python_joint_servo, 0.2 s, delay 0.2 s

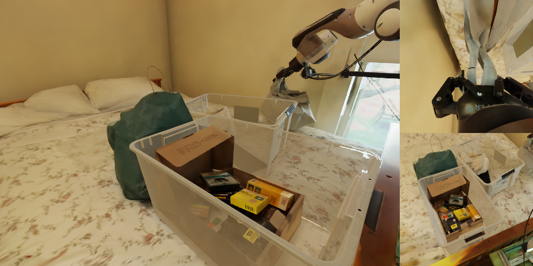R joints -18 35 -15 -83 58 147 -68, 766 -377 231, 71 0 -71, 0 100 0, 70. Camera 168 783 441, 68 -60 -42, -66 -75 -1
arm.servo_j([-0.309, 0.608, -0.256, -1.446, 1.014, 2.568, -1.194])
arm.gripper.move(0.070)

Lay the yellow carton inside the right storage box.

arm.servo_j([-0.305, 0.595, -0.258, -1.461, 1.011, 2.568, -1.193])
